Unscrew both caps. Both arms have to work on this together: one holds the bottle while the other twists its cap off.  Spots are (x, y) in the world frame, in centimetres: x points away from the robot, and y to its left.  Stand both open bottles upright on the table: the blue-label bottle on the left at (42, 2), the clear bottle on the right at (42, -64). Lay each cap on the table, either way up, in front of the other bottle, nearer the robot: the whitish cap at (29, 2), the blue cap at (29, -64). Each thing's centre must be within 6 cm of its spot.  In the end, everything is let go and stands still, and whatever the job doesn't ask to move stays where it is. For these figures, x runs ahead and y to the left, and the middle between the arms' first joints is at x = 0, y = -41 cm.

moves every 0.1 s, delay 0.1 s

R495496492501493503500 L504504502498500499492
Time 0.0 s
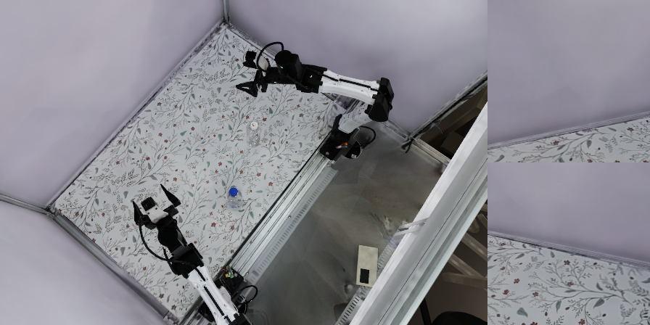C573 R499793416407531520524511596099 L425790310446508584584496554098

R490493484502486505500 L507508505496500498492
R482493473504477508500 L519513514494503497485
R476493466505470510500 L527515520493505496485
R470498461506463512500 L541517531491510496485
R467501457505458513500 L550518538490512496485
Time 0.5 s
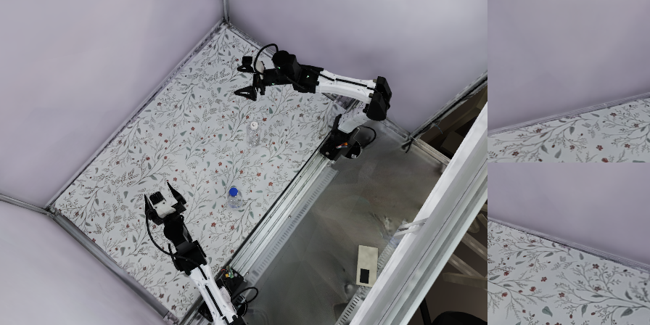C573 R493794408404527498501511599099 L435796316455516588588497546076

R464503456504454515500 L558517543489515496485
R464503454503452516500 L561511546489516497485
R464496454502451517500 L561508546490515497489
R465486455501451520500 L561508546489515498493
R466481457500454521500 L562511546489516498500
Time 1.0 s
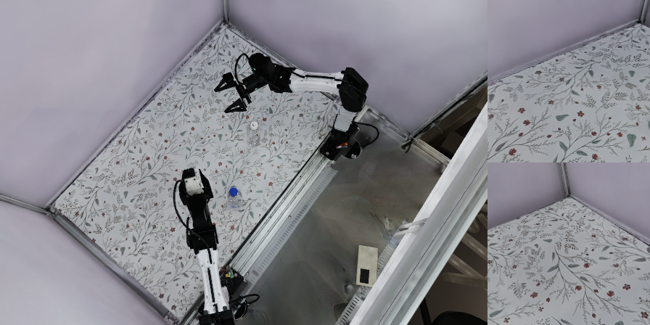C573 R479806397414522455457515589099 L461806333478533592597499523054

R468485459499456519500 L561513546488516498500
R473489461499462516500 L562513546488516499500
R477491466499467514500 L563514546487517499500
R486490474500476512500 L563512545488517500500
R491488482500482510500 L563510545489517500500
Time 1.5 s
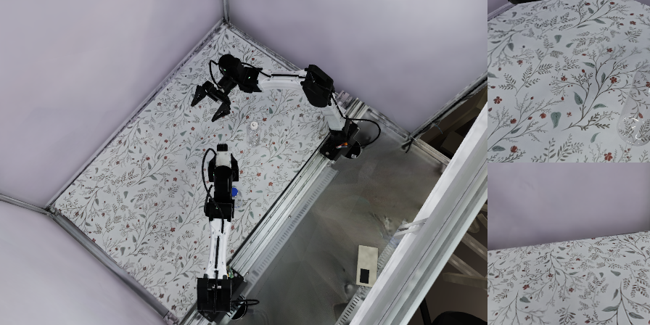C573 R462808385441507420420509560099 L489817353502552585600500498053

R498486488500489508500 L555507540492515500500
R501486492501492506500 L547503535494513501500
R503488494500495504500 L533499524496510501500
R502489495500496503500 L523494519498507501500
R501492496500497503500 L512491510500505500500
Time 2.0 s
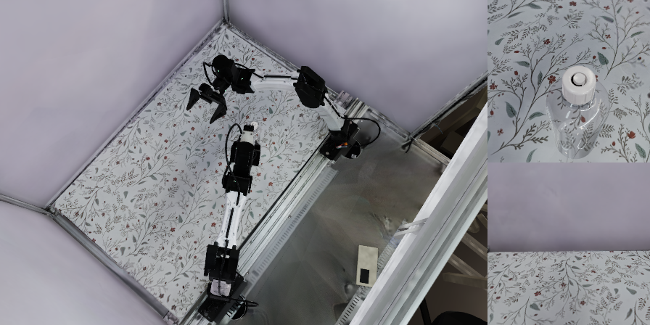C573 R462807383446504416416505554099 L508822366514560579599500483053

R501492496500497502500 L507490505501503500500
R500493496500497502500 L504490502502503500500
R500495497 L504490503502502500500
R500499498 L504489503502502500500
L504489503502502500500
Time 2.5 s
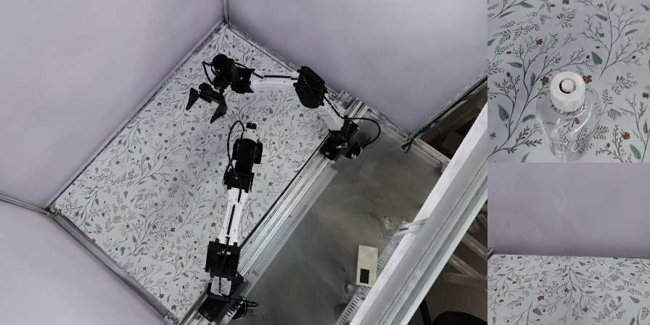C573 R462804382449503414414502551099 L508822367515561578598500482053

R499502501 L503490503
L502494502
hold
hold
hold
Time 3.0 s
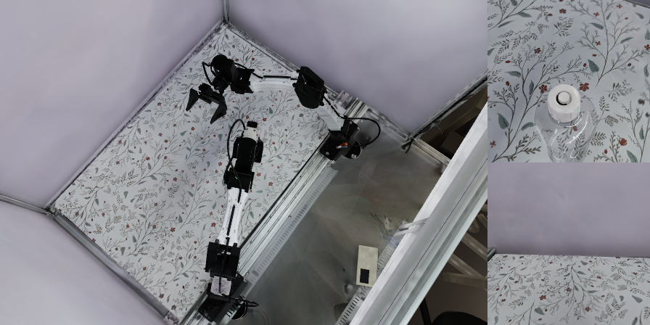C573 R462805382449503414414503551099 L509819367516559579598500480053

hold
hold
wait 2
L500502507
L501505513502500500500
L503515525
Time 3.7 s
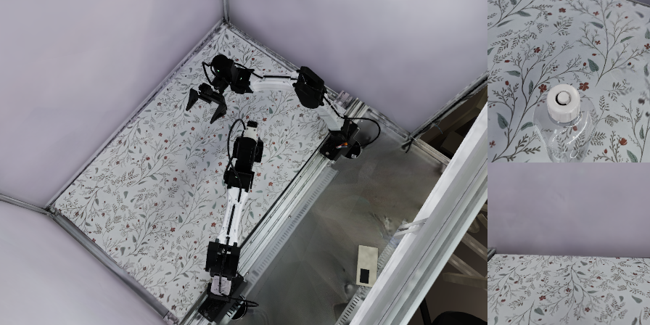C573 R462805382449503414414503551099 L509819369516559579598500480053

L504525532501500500500
L505527540
L505526541502499500500
L504517535
L503508529504499499500
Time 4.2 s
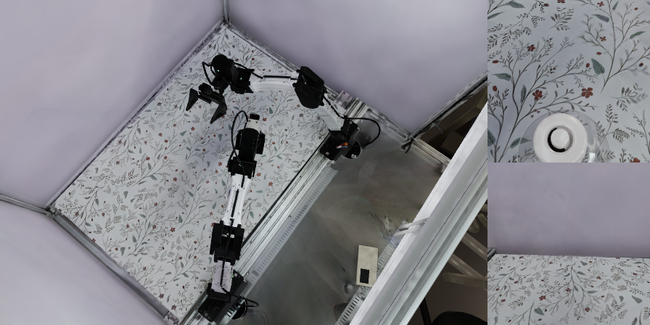C573 R462805382449503414414503551099 L512833381516563576598500480053

L501499519504499499500
L500494514504499499500
L499493508504499499500
L499495506503499499500
L498497504
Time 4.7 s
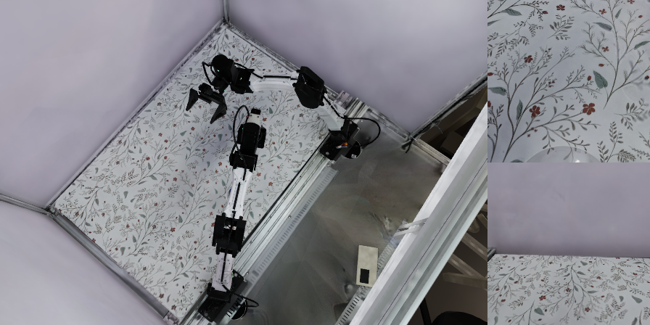C573 R462805382449503414414503551099 L513834386516561577598500480053

L498497504
L498497504
L498497504
L498497503
L498497503
L498498502
L498499501
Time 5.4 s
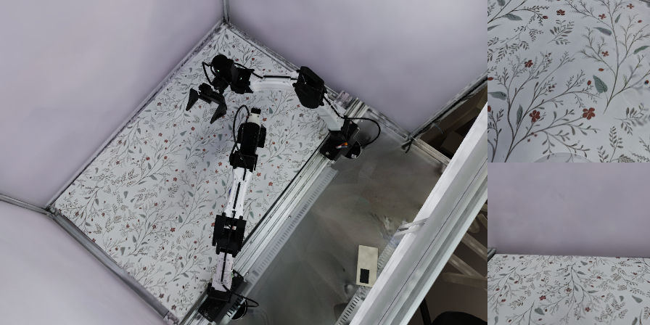C573 R462805382449503414414503551099 L513834386516560578598500480053

L498500500
L498501500
L498501500
L498501500
L498501500
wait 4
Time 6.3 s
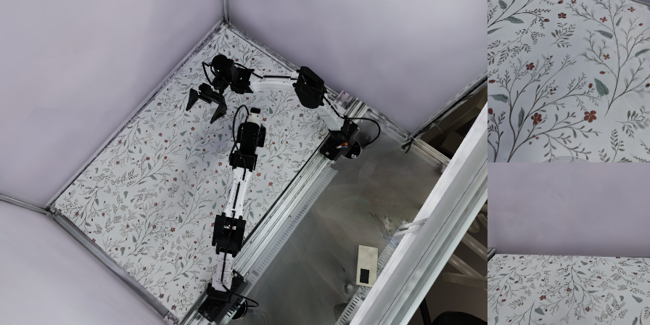C573 R462805382449503414414503551099 L512833387516559579598500480053

hold
L501501499500500500492
L501501499500500500492
L501501499500500500485
L501501499500500500485
L501501499500500500485
L501501499500501500485
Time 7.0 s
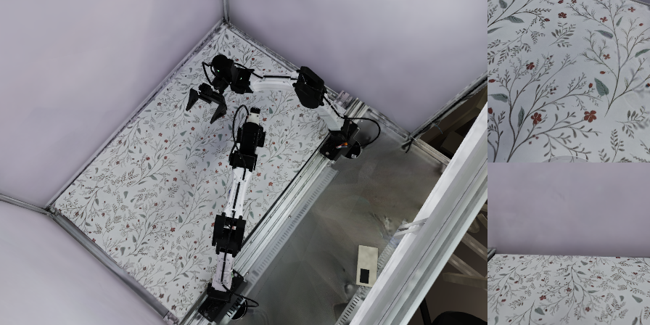C573 R462805382449503414414503551099 L512833387516559579598500480030

L501501499500501500485
L501501499500500500485
L500501499500500501485
L500501499500500501492
L500501499500500500492
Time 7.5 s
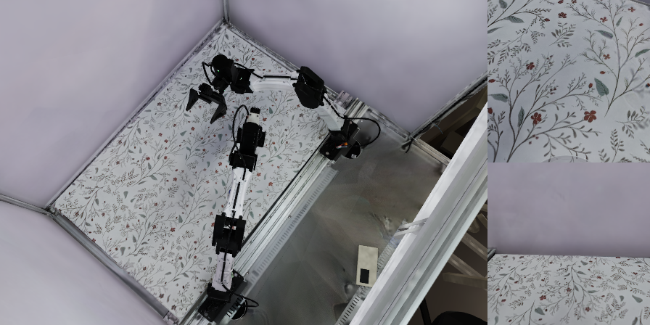C573 R462805382449503414414503551099 L512833387516559579598500480026

L502497499500503501492
L504493498500505501490
L500486494502510502490
L497479490504514503490
L485473479507521505490
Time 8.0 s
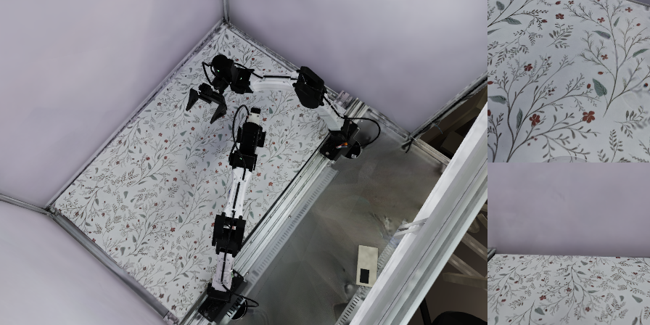C573 R462805382449503414414503551099 L513833387519559579597500476026

L473467468510526507490
L455467455511530509490
L445468448513533509490
L442469444516535508490
L445471440517537508490
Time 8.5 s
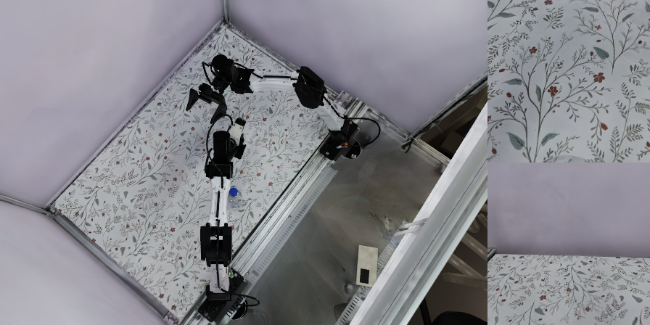C573 R462805382449503414414503551099 L491832372536558574588507452026

R500501500 L450472441517537507490
R500502500501501500500 L454475441516537506490
R500508500503501501500 L460478443513534505490
R499515499505501501500 L464478445512532503490
R497527495510501502500 L470472457512527502490
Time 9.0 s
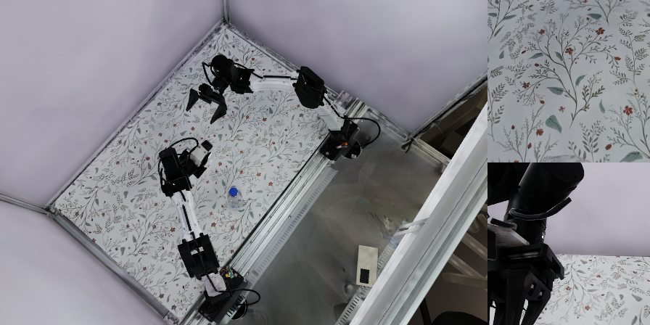C573 R462806382448504414414502552099 L463828354552552568569522431026

R495537491514501503500 L474476466511524500490
R491551484518499504500 L483489474507519498490
R488565479521498504500 L489494478504516496490
R485575476521498502500 L497494482503512495490
R485578476521498500500 L501489487503509495490
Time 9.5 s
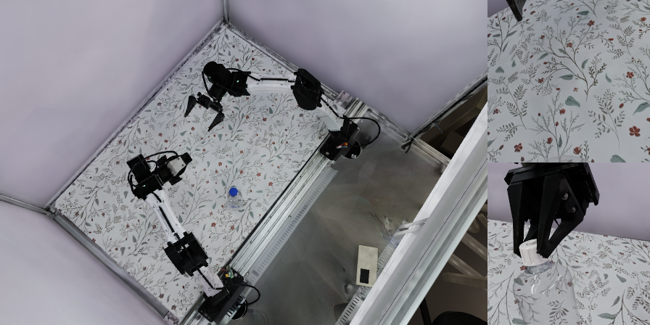C573 R458820377448518417415487551099 L450823348560548564554534423026

R482568471517498500500 L506488489502507494490
R479557467514498501500 L508488492501506494490
R478544460509498501500 L509490493501505493490
R477536454506498500500 L508491494500504493490
R478526456503498501500 L508492494500503493490
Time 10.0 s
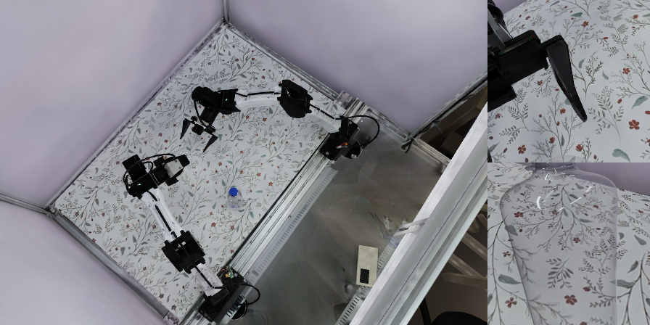C573 R451840365450532419413481546099 L449822347562548563550537422026

R479518461502498502500 L508492494500503493490
R484511474 L507492495500502493490
R488506485 L505494496500501494490
R493503494 L503496497499501496490
R495501498 L501498498
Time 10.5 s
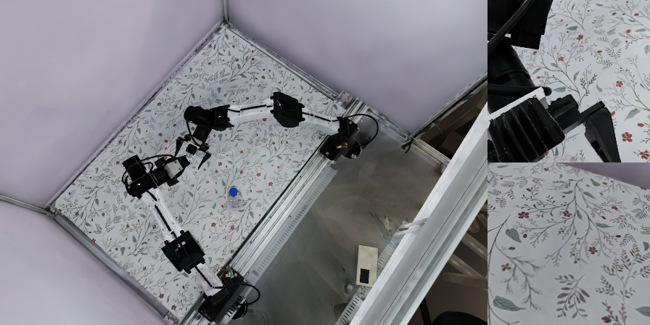C573 R446847351453534419412479542099 L451820346566544561551535421026

R496502499
R497502499
R498502499 L500502500
L499502500
hold
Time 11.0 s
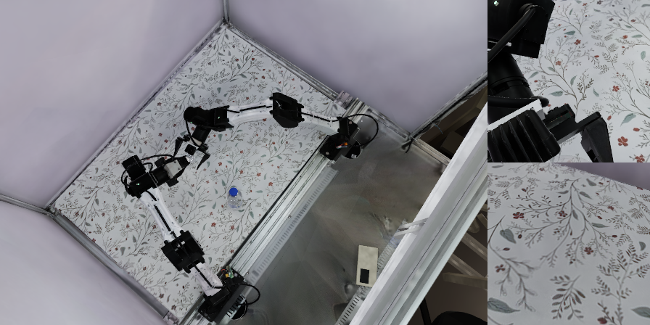C573 R445847351452534419412479543099 L451820345567543561551533420026

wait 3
R502501500
R501501500
R502502500
R502501499
R502501499
R502502499499499500492
R501501499499499500492
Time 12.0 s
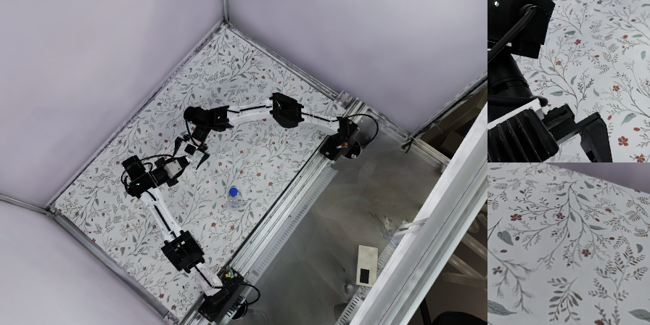C573 R444847351451533419413478543096 L451820345567543561551534421026

R501501500499499500485
R501502499500499500485
R501502500500500500485
R501502500500500500485
R501503500500500499485
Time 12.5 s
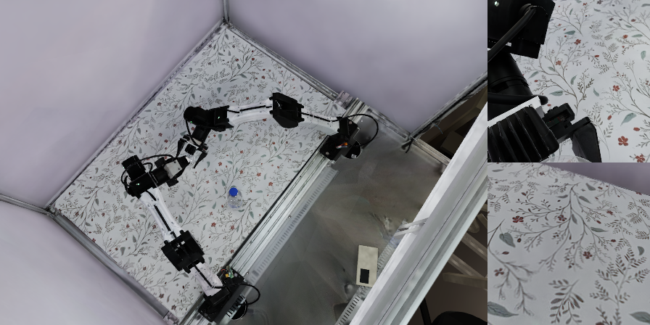C573 R445847351452532418412478543070 L451820345567543561551533421026

R501502500500500499485
R500502500500500500485
R500502500500500500485 L502501500
R500501500500500500485 L502501500
R500501500500500500485 L502501500
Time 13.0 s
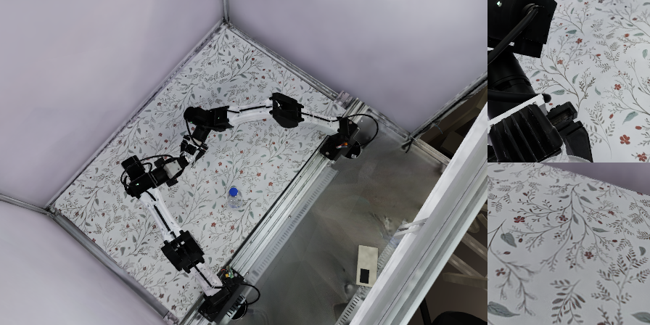C573 R445847351452532418412478543052 L451820346566543561551534421026

R500501500500500500492
R500501501500500500492
R497499501500502501492 L497498506501496500490
R495497502500503503490 L493495512503492499490
R494495502500505504490 L492493512504488497490
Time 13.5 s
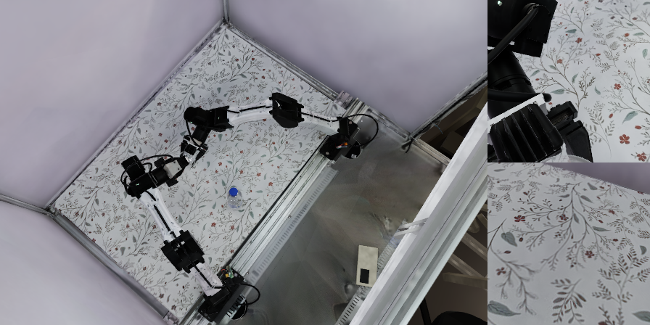C573 R445849351452533418412480543052 L450822346566543562552532421026

R492488502500507506490 L493486510505484497490
R491482502500508508490 L493479507505481497490
R490476502501510509490 L492473506506479497490
R489472504501512510490 L490468507507476496490
R488468506502514510490 L488465508509473496490
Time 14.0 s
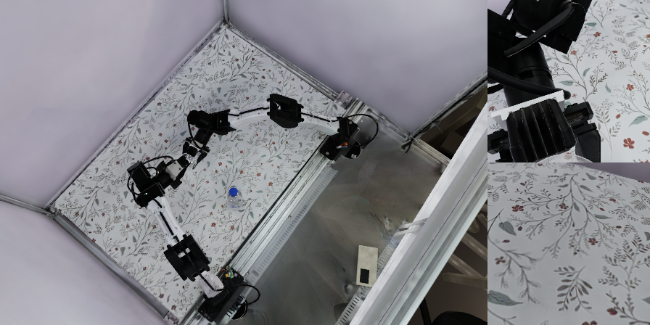C573 R446854351449531420414481547052 L450827347557540572569525432026

R487465508502516511490 L485463508510468494490
R486463510501517512490 L482462508511464493490
R487464511501519513490 L480465507510458490490
R487463512501521513490 L477467505511454488490
R487463511500522514490 L477468501511450486490
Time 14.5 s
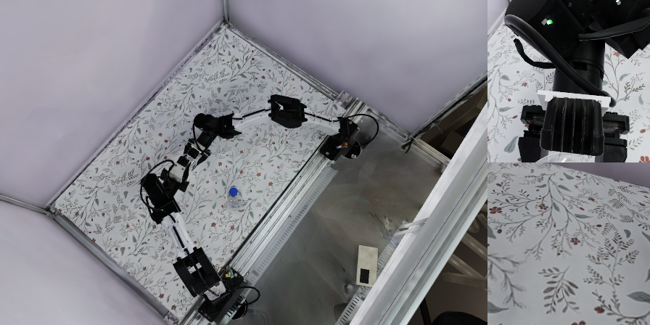C573 R445854351439528426421477557052 L450827347535536587589517457026

R487461513500524514490 L475468498512447485490
R486460514500525515490 L476469495512445485490
R487460515500525515490 L475470493512444485490
R487457515500524516490 L476473490512444486490
R487450513499524517490 L478477487512445485490
